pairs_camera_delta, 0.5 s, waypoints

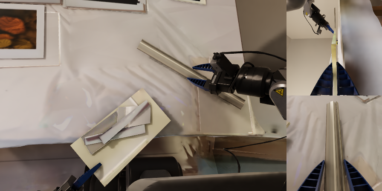R 182 -77 745, -74 -19 64, 47 -84 29, 44. L -141 213 627, 72 -64 28, -18 22 96, 7. Camera 703, 18 -22 -96

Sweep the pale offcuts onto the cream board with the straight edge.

R: position x=+58 y=-71 z=+37 rotation rx=-2.1 ry=+2.7 rz=+12.0 grip=-44 | L: position x=-35 y=-23 z=+1 rotation rx=+4.7 ry=-6.0 rz=-26.1 grip=-7
